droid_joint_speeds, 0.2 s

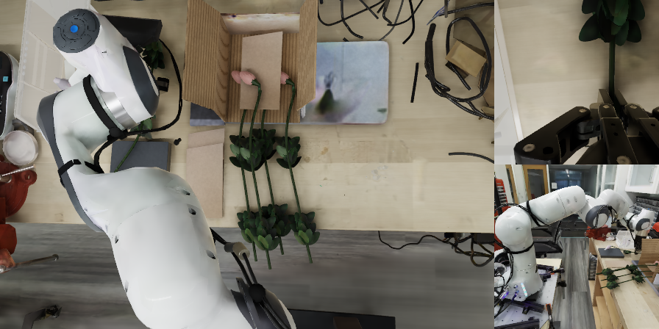R joints 16 69 17 -49 -13 123 -146, 736 346 23, 5 10 -99, -11 -99 -10, 8. Camera 469 -8 865, 12 15 -98, 2 -99 -15

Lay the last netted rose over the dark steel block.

[0.00, 0.00, 0.00, 0.00, 0.00, 0.00, 0.00, 0.68]
